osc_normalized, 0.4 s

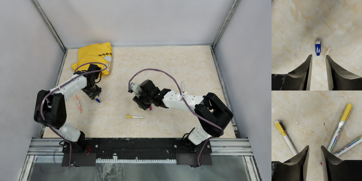R 230 -32 60, 29 57 -77, 88 -48 -2, 23. L 291 250 55, 23 26 -94, 76 -65 0, 24. Camera -186 -51 941, 50 5 -86, 1 -100 -5

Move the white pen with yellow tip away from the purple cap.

[0.173, -0.029, 0.015, -0.059, 0.030, -0.336, 0.44, 0.000, 0.000, 0.000, 0.000, 0.000, 0.000, 0.44]
